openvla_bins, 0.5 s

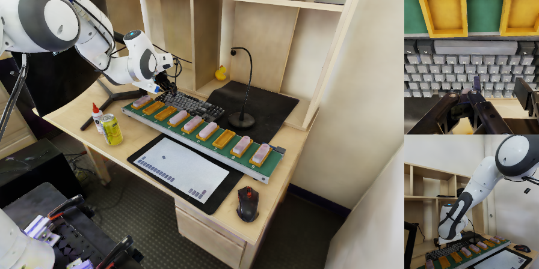R -153 -202 1092, 28 45 85, -79 -40 47, 46. Camera 632, -1 -77 -64

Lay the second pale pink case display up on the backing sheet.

128 129 129 128 128 128 134
